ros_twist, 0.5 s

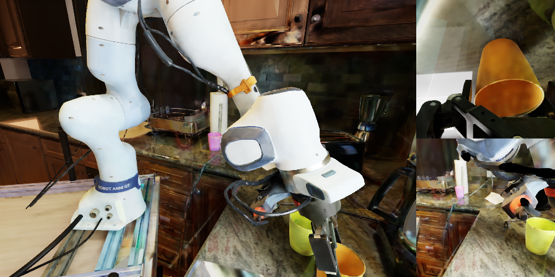R 466 -369 69, 31 -25 -92, 64 76 2, 88. Camera 173 -624 422, 16 93 -32, 99 -17 0

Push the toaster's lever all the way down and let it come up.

twist: {linear: {x: 0.000, y: 0.000, z: -0.001}, angular: {x: 0.00, y: 0.00, z: 0.00}}
gripper: {position: 0.087}
